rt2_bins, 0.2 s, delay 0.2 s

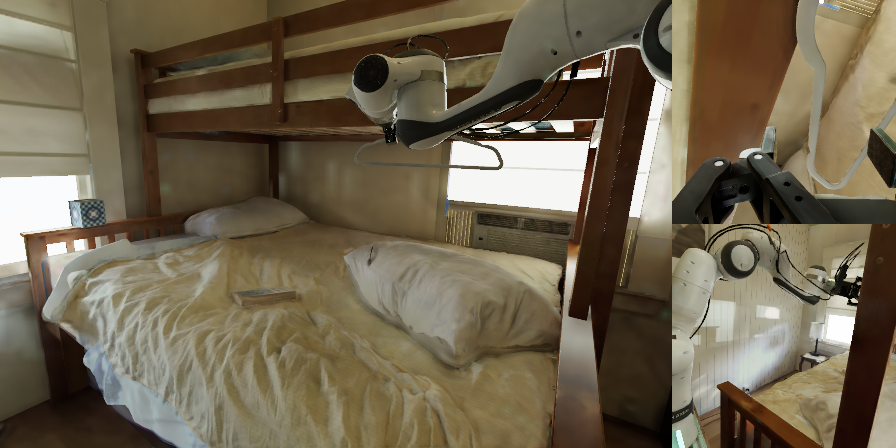R 787 -212 678, 50 -85 -18, -30 3 -95, 67. Camera 185 584 594, 70 -69 -20, -70 -72 3

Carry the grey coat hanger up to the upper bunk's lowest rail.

0 109 140 131 128 128 129 0
